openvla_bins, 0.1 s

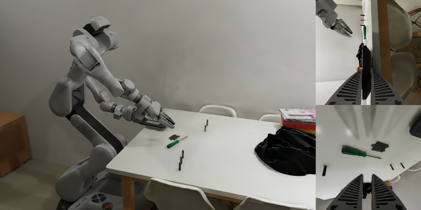R 79 110 1805, 76 58 30, 10 -56 83, 23. L -77 97 2120, 84 28 -47, -8 92 39, 23. Camera 838, 0 -94 -34

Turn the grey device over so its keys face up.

128 128 128 128 128 128 51 128 130 128 128 128 128 0
